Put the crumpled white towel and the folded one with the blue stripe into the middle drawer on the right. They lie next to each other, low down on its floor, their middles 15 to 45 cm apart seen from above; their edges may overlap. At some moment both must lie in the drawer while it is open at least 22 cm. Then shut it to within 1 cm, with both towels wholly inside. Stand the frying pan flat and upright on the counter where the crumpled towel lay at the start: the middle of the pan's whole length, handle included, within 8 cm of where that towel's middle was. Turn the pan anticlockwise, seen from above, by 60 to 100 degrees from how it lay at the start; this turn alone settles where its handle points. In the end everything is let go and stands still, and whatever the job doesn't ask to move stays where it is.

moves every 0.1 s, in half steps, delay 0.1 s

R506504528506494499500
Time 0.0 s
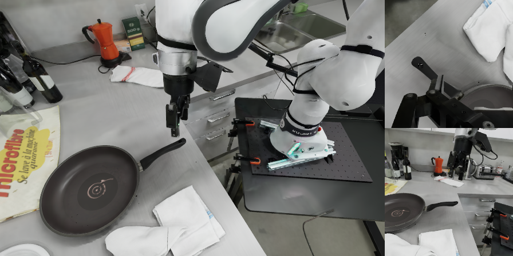C550 R491610339499596472477473406088e601501372

R512508557512490498500
R520512585518484495493
R527512601521482493493
R532512607521480493492
R534512607521480493500
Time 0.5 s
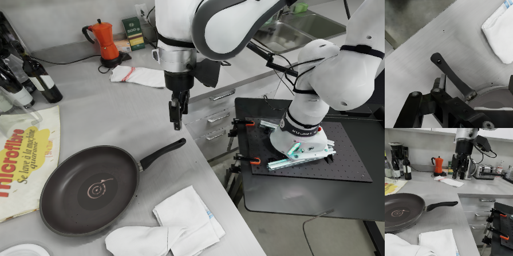C550 R492612350502598481483481403081e601501372

R537512605520480491494
R541512603519480492500
R541512603519480492493
R543512602519480492500
R544514601519480492495
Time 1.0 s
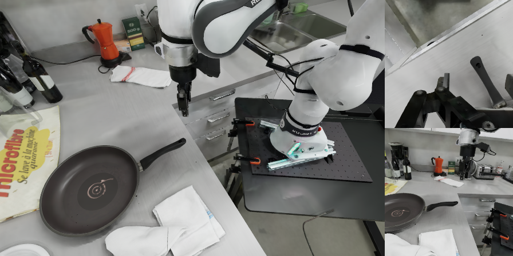C550 R495615368506600494493494400072e601501372

R544514601519480492500
R545518598517482493494
R545522598517482493500
R543526595515482494494
R541528594515480494500
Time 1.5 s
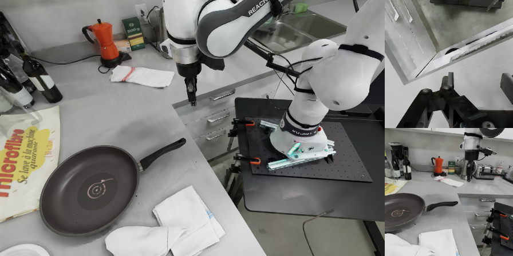C550 R501620386511599506502505400064e601501373

R539536590514480497494
R536542589512480498500
R536550585512480496493
R534556581509480495500
R532560578509482495494
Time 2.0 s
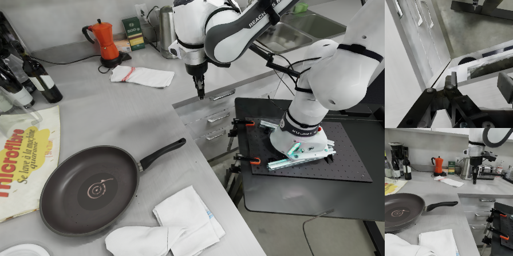C550 R508627401514598515513513402056e600501374

R531564576509482495500
R533568571509482495493
R533572566506482494500
R532578560505482493494
R529582555503482494500
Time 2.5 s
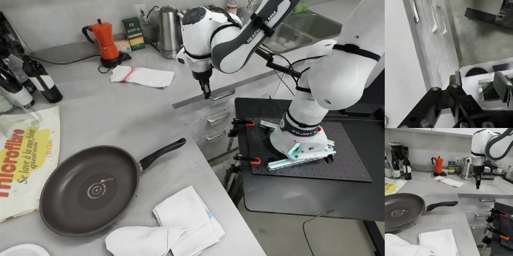C550 R514639414515596522522518404047e593501376

R528584553503484494493
R527586551503484494500
R528588549503484494495
R526590545503486494500
R524592541504488495494
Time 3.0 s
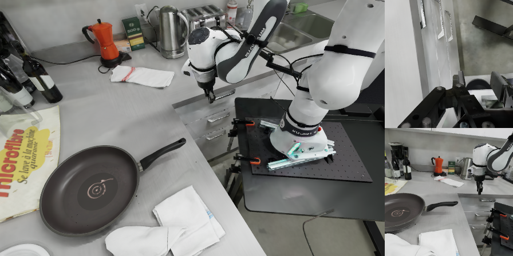C550 R520654423517595526533519408039e580504382

R522594538506490494500
R518594538506492494493
R514596540506492494500
R510598540506492494493
R508600541506492494500
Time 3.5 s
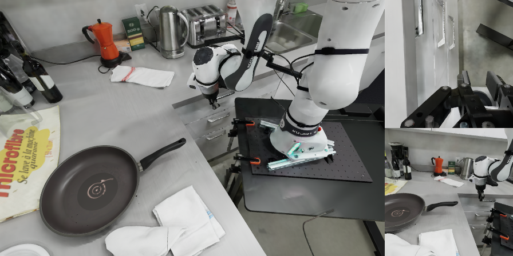C550 R525671428519594529541519411029e564510389

R505602538509492495500
R499602537511492494500
R494604535513494495500
R488606533513494495500
R487606536514494497500
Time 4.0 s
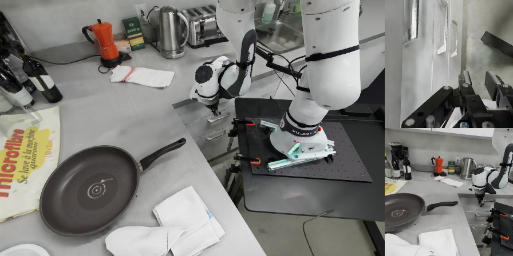C550 R528688433522591534546521414026e547523393

R487606539516494496500
R487606543518498500500
R484604547522502502500
R484602551523504506500
R485602553524506507500
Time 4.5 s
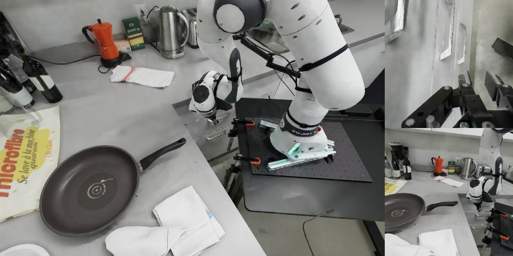C550 R528705438524587544548529417026e531542391

R494598557525508509500
R502594563526508511500
R502566551520506508500
R508554553523506508500
R511544551523506508500
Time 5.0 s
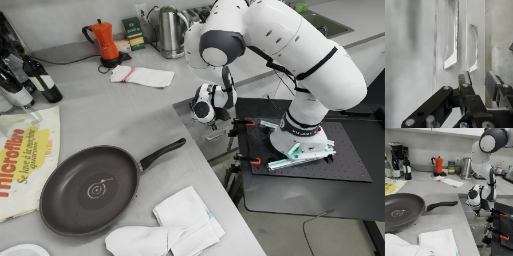C550 R530721445523582552542540418026e522560389

R513536550521506509500
R507528539517504507500
R506524537515504508500
R504520534514504506500
R503516532514504506500
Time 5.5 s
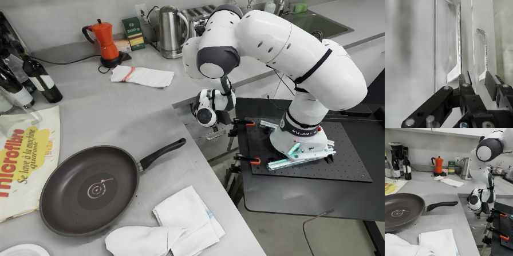C550 R533728451523578558536548420026e520569389

R504514529512502505500
R503512528512502505500
R504512525512502505500
R504512525512502505500
R504512525510502506500
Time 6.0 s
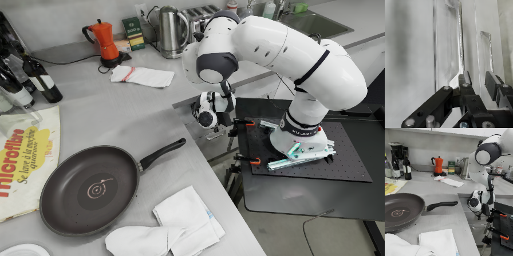C550 R535731454523576561533553422026e519573389

R500508521507500505500
R498504517506498503500
R497500515505498502500
R497498515
R496496514
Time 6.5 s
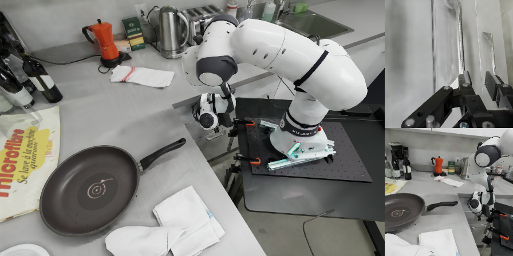C550 R536732455523575562532554423026e519576389

R496496514
R497498511
R499500507
hold
hold
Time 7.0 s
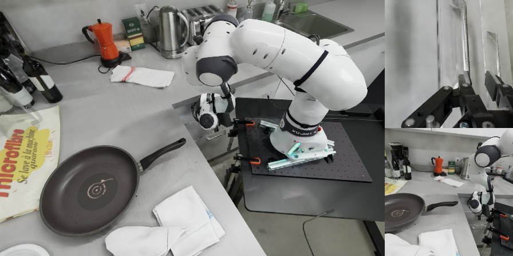C550 R535732457522574564533556424026e519576389

hold
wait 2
R506512515505498502500
R511524530512496501500
R515534542513496500500
R516542543512496498500
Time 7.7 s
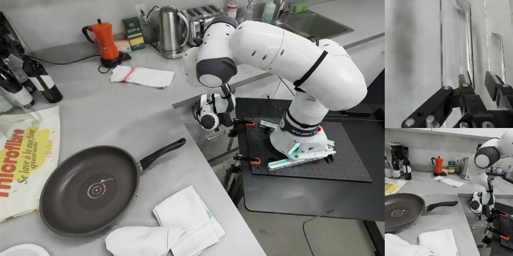C550 R536733460521571567533559426026e519578390

R513544541509496500500
R510544540
R505532527
R502520517
R507510492491500496500
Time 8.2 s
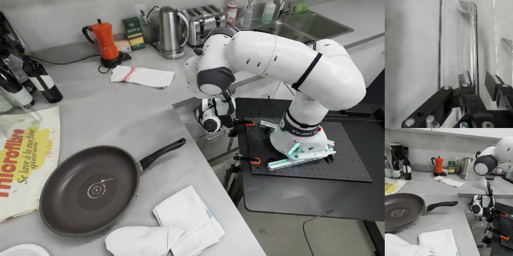C550 R539739466520568571534563430026e519587392

R514502470484500491500
R521500450477502487500
R528500438473502483500
R537500421471504484500
R545500406469506485500
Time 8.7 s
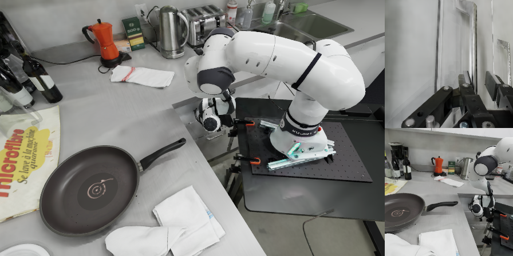C550 R540740465521570568538558428027e520587393

R549500397471506484500
R553500390471508484500
R546500403476508488500
R537500421479506491500
R528502438485506492500
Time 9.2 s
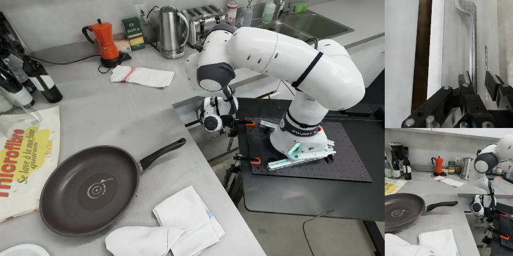C550 R544740457526575561540549423027e519584394

R522500452487504493500
R516498462490504494500
R513496466490504494500
R511496469491502496500
R509496475494502497500
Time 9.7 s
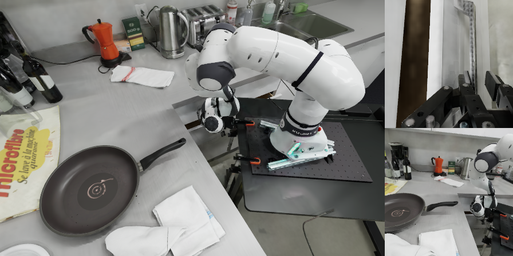C550 R546741453528576558540546421027e519583393

R499478476496510500500
R485462481500518504500
R465448480496518509500
R448442482494514510500
R437440488490508512500
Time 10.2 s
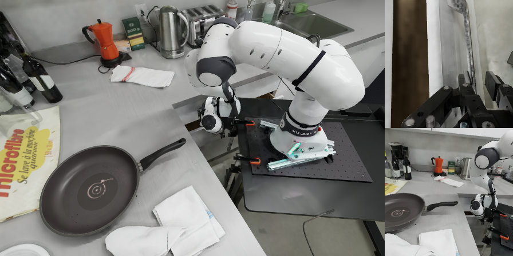C550 R545738446532579552533542415027e520578393

R434442490489504513500
R427446495488494516500
R425448499487486518500
R419452505486478521500
R417454510486476525500
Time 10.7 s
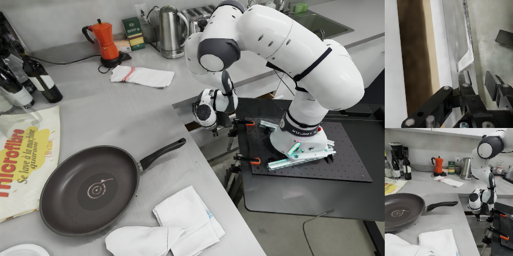C550 R532730439523588542531534411027e522566395

R411462525498478530490
R405472539509484534490
R422484546514490527493
R424492554521494527491
R430498555523496526491
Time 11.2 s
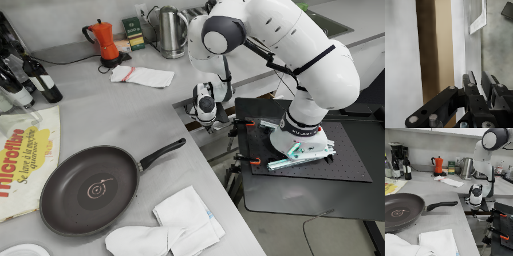C550 R520724437506592539537535414015e526558400

R429500554524496528493
R437500552522496525500
R443500551518496522493
R449498550517498520493
R451498549517498518495
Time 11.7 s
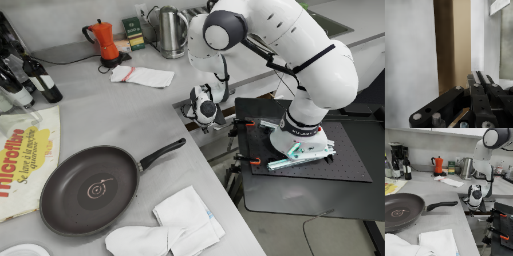C550 R512724440495588547535545418002e526558402

R455498547515498519500
R456500546514498518500
R456500546514498518500
R458500545514498518500
R462502540513498516500
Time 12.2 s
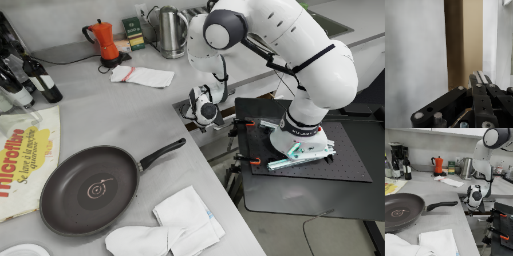C550 R508723442490586550534551421000e527558403

R468502537509498513500
R471502536508500511500
R474502536508500511500
R476502535508500511500
R476504535508500511500
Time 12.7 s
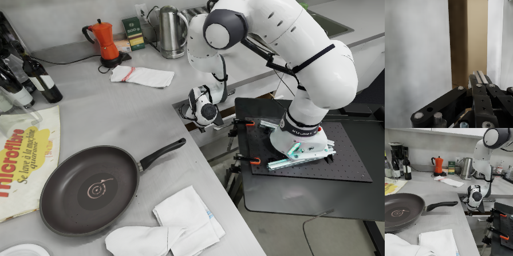C550 R507723443488585552533553422000e527558403

R481506528506500508500
R487508518503500505500
R494510510
R499508503
R500506500
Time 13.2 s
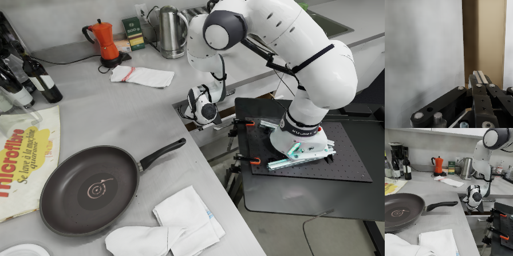C550 R504723447484583554531556423000e527559404

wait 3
R502496499
R502496499
R502496499
R502496499
R502496499
R502496499
R503510494504502498500
R506524490508502498500
R504542495507504496500
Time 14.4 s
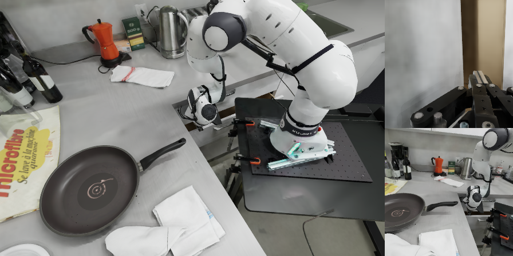C550 R504724447484582554531557423000e526561404

R502558499505506493500
R497568506502508490500
R494574514501506488500
R503558496495494482500
R514544475488482477500
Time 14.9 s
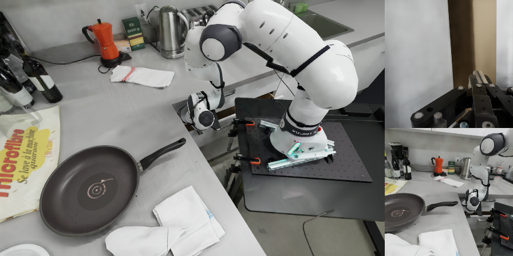C550 R504732447488581557530557424000e524567403

R524528456483472473500
R536522436476468467500
R545522419472462465500
R554522406470460461500
R558522399471456463500
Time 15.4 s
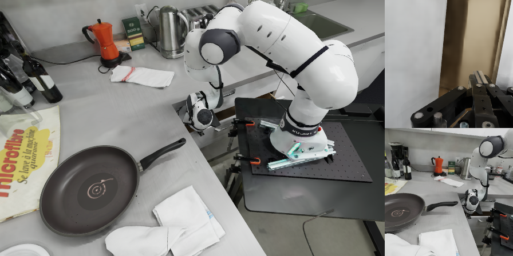C550 R505734443491587549550547427000e524569403

R561520397472454465500
R561518402474452468500
R561514406475450470500
R560512412477450474500
R560510416478450475500
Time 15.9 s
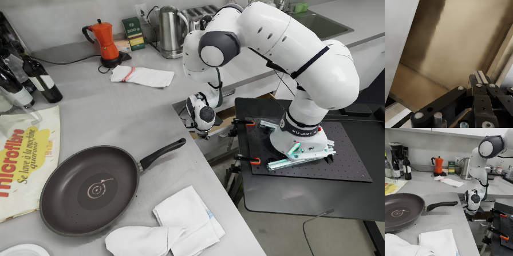C550 R510736430493593535576528441000e523569400

R562510417478450475500
R562508417476450476500
R555506432481464481500
R554506435482470483500
R550504440483472484500
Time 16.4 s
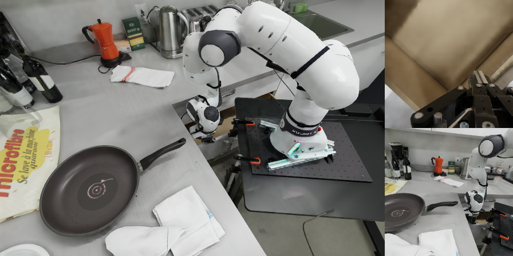C550 R516736419495597525592515463000e523569400

R545504444483472484500e511500528
R543502448485476485500e511498530
R541502453486480487500
R540502456487484489500
R538500457487486489500
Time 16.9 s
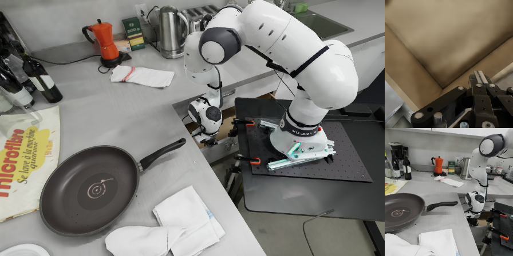C550 R519737414496598519597508477000e523569401

R536500456487486489500
R533500455487486489500
R531500456488488490500e509500520
R529500462490490490500e509500520
R527500465491494491500
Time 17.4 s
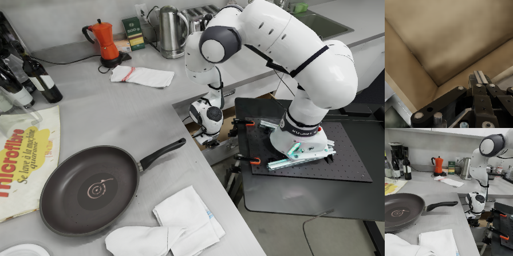C550 R521737411498599516599505484000e524569403

R525500471492498493500
R523498474492500493500
R522498477493500495500
R522498477494500494500
R520498478494500494500e502500504
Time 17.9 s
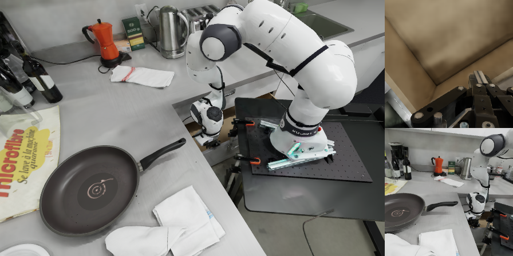C550 R522737410499599515599504486000e525569405

R518498479495500496500
R514498484
R509498491
R505498497
hold
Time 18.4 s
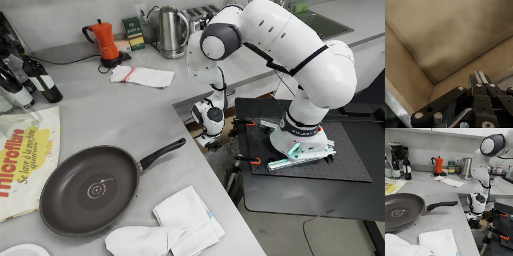C550 R525737406501599513599501486000e525569405

R495498507
R491498509
R490500507
R490500507
R490500507
R490500507
R490500507
R478480527506506506500
R468462546511512512500
R463446563516518517500
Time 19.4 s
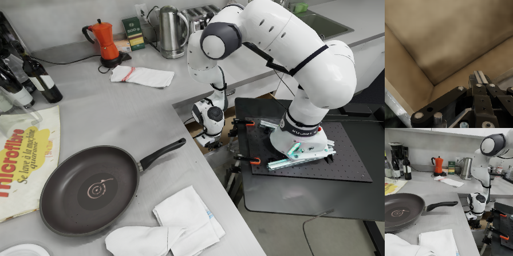C550 R524736407500599512599501485000e526567406

R465434571519522519500
R471408570520528521500
R476388565523532522500e549384508
R480362556524536524500e559362491
R485342549525538525500
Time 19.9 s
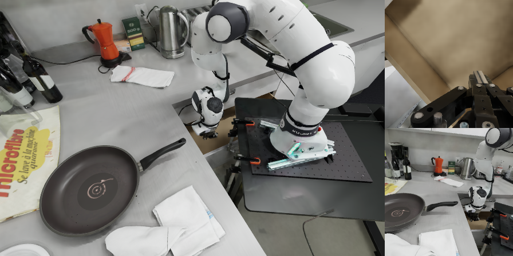C550 R516724420492597523595514472000e531555408

R491328534524538524500
R492320520524540524500
R493316504521542523500
R495316491521542523500
R492320472521542523514
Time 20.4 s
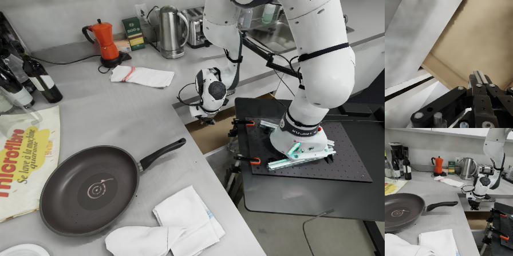C550 R512696426488592536583529452000e543531402

R491324457519540524507
R489330440517536523519
R489336431514534522511
R490354430511530521523
R492372430508526519514
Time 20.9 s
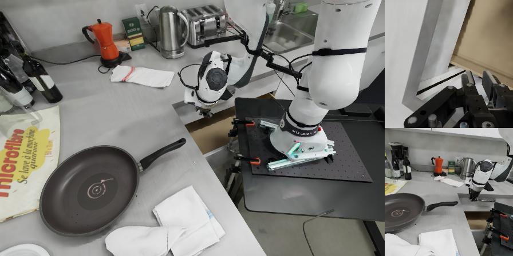C550 R507668417487588546563543436021e562511386

R493392431507522517519
R495406435503518514512
R492416434502516512517
R489422433502516512511
R488426430499516512516
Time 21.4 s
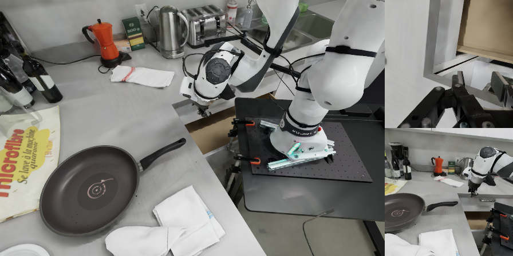C550 R503651404485587547549548427045e581503376

R486428426499514512509
R486434422498514510511
R484438418498512510500
R482446415496512509505
R479450414496512509500
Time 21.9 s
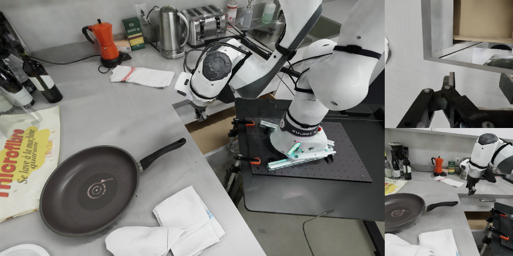C550 R500640390485588545539547421062e592501372

R475454414496512509500
R469456412493512508500
R465460408493514508500
R464464406492514506500
R465468403492514506506
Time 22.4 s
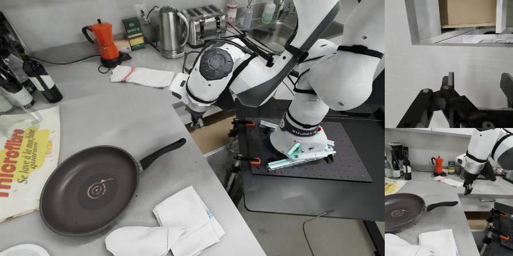C550 R497634374484590540532543416064e596501370

R465472401492516506506
R466478398492516506507
R465482396491518505500
R465488396490518503500
R464490394489518501500
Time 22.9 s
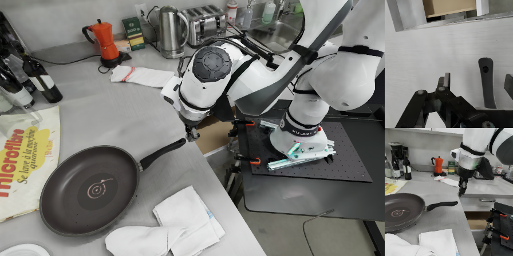C550 R492629357483592534526538411072e595501368

R464492394489518501500
R465492392489518501500
R465494392489518501505
R467494391488518499505
R469494390488518499506
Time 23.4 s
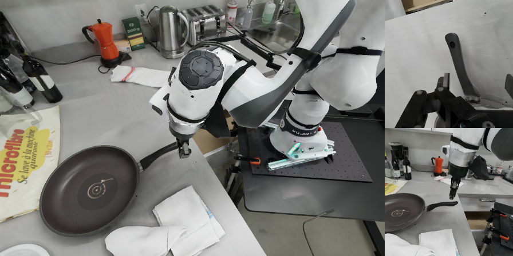C550 R488627340483595527519530406076e589502366

R469496390488518499500
R469496390487516498500
R470498389487516498500
R470498389487518498500
R472498388487518498500
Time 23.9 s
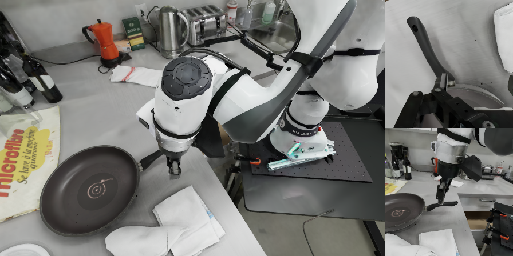C550 R483625322484597518513520403079e583503363

R474500387486518496505
R474500387486518496505
R480502415491516496500
R481502422493514495500
R484502427494514497500
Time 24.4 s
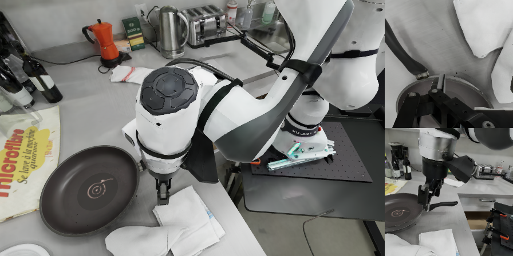C550 R479624306485598510507511401084e576505360

R484502427494514497500
R490502439495512496500
R492504446497512495500
R493504452497512495500
R494504454498512496500
